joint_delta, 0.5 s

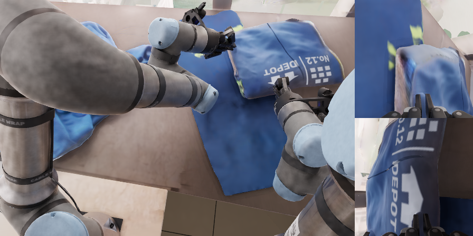R joints 85 -67 150 -226 -81 71, 500 -170 88, 80 8 -59, -56 -26 -79, 9. L joints 59 -55 111 -194 -106 -64, 650 -21 91, 48 -60 -64, 22 -63 75, 9. Camera 63 9 757, 41 14 -90, 16 -98 -8

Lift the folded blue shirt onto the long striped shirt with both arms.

R574488511503436538491 L512460555502494521491
